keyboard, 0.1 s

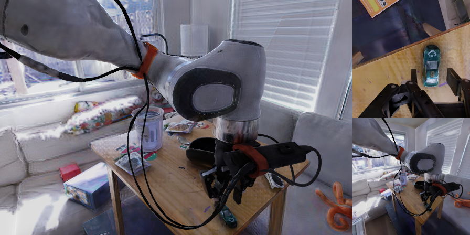R 110 372 389, -1 100 0, -94 -1 -34, 48. Camera 415, -1 38 92, 100 2 0

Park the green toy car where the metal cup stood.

-
